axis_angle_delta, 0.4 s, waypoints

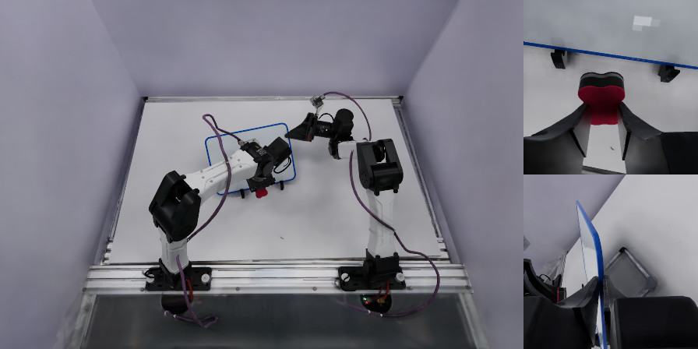R 481 -58 126, 19 98 2, 64 -10 -76, 8. L 285 50 95, 38 13 -92, 39 -92 4, 28. Camera -159 42 959, 49 0 -87, 0 -100 0

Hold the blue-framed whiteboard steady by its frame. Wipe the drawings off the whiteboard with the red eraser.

right position: 0.0 0.0 0.0; rotation: 0.10 -0.95 -0.29 0.1; gripper: 0.0
left position: -6.2 -7.0 -3.2; rotation: -0.35 0.84 0.42 22.7; gripper: 0.0
